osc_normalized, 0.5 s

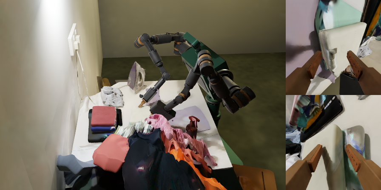R 456 -54 63, 75 13 -65, -39 -71 -59, 38. L 425 115 75, 37 -50 -78, 70 -40 59, 42. Camera 996 1472 1264, -28 -77 -56, -94 34 0

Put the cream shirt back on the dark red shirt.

[0.018, 0.003, -0.028, 0.000, 0.000, 0.000, -0.04, 0.007, -0.012, -0.034, 0.000, 0.000, 0.000, -0.16]
